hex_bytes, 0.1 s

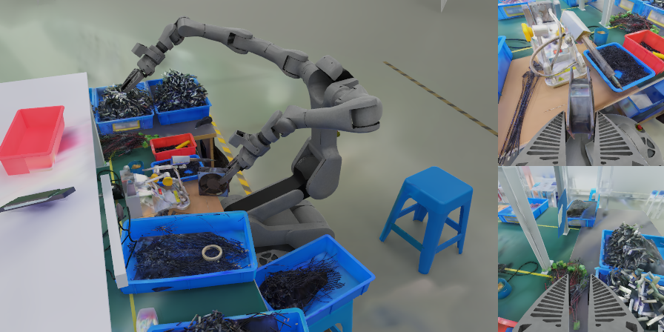R -572 851 1881, -67 64 -38, -50 0 87, 34. L -102 1020 1417, -64 76 8, 11 0 99, 51. Camera 1111, 0 56 83, 100 0 0

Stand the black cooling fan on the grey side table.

800800800800800800B888037FB7FF801810803EA7
